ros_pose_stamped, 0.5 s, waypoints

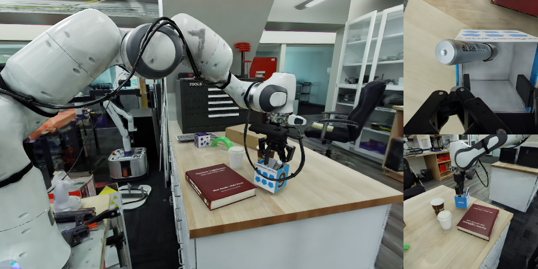R 754 83 99, -2 1 -100, -31 95 2, 60. Camera 238 -474 439, 35 89 -28, 93 -37 -2
pose: {position: {x: 0.7542, y: 0.0826, z: 0.0987}, orientation: {x: 0.157, y: -0.988, z: -0.007, w: 0.010}}
gripper: {position: 0.0601}

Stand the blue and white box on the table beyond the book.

pose: {position: {x: 0.7615, y: 0.0860, z: 0.0839}, orientation: {x: 0.162, y: -0.987, z: 0.002, w: -0.001}}
gripper: {position: 0.0605}
